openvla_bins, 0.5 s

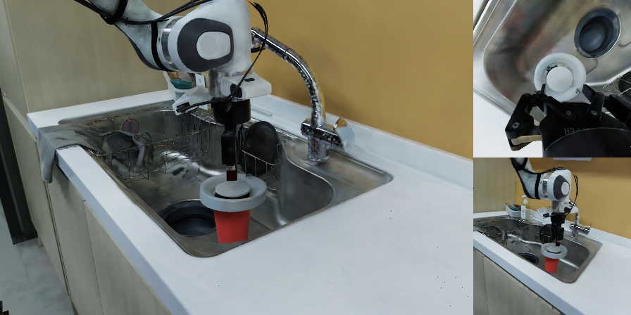R -3 31 866, 5 94 35, 13 -35 93, 88. Camera 663, 0 -92 -40

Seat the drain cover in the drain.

128 127 128 128 128 128 255
